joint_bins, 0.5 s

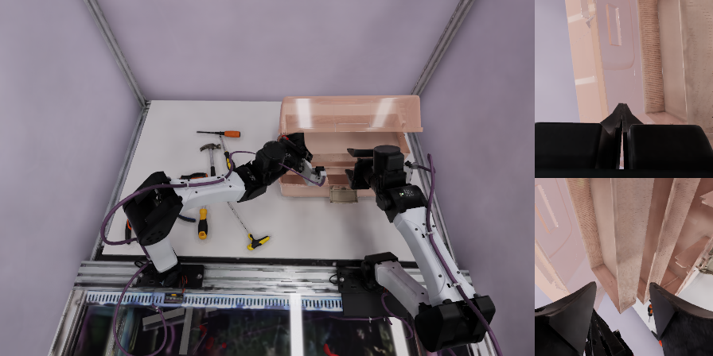R joints 11 50 46 -32 8 95, 291 -233 235, 82 2 -57, -57 -3 -82, 61. L joints -54 100 64 26 -11 86, 360 -86 268, 71 -69 -13, -10 9 -99, 0. Camera -205 -8 944, 52 2 -85, 3 -100 -1

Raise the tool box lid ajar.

128 130 126 132 128 128 171 128 128 128 128 128 128 0
